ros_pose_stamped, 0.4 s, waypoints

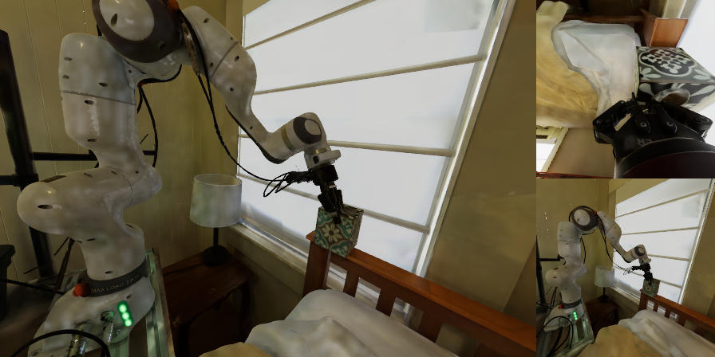R 532 -265 232, 4 -49 -87, 98 19 -7, 19. Camera 57 -511 450, 60 77 -22, 80 -60 8
pose: {position: {x: 0.5324, y: -0.2648, z: 0.2321}, orientation: {x: 0.610, y: 0.751, z: -0.184, w: 0.173}}
gripper: {position: 0.0192}

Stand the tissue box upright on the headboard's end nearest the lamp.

pose: {position: {x: 0.5384, y: -0.2668, z: 0.2201}, orientation: {x: 0.617, y: 0.744, z: -0.183, w: 0.182}}
gripper: {position: 0.0004}
